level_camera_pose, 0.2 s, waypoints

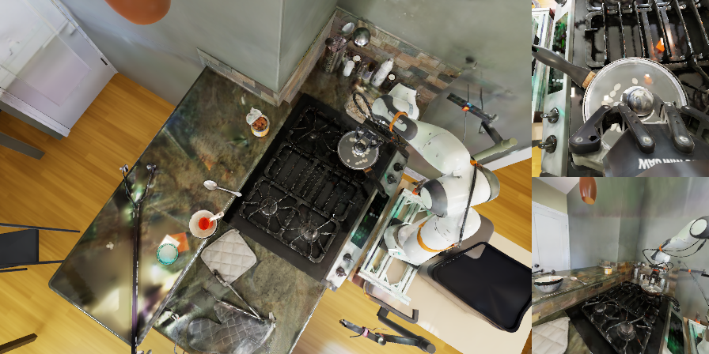R 437 1406 463, -35 81 -47, -80 1 60, 44. Camera 1540, 0 97 22, 100 0 0
R609852366465581453420501560044

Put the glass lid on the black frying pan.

R609852365465582454420500560004
